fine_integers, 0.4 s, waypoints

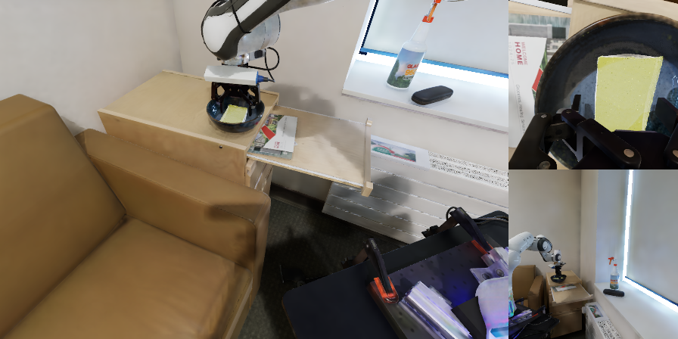R 728 225 42, 0 -2 -100, 50 86 -2, 90. Camera 54 430 466, 67 -28 -69, -34 -94 5
72778,22542,4249,8188,30256,-324,9000

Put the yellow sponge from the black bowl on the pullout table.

73649,22719,2555,8133,30042,-81,4961
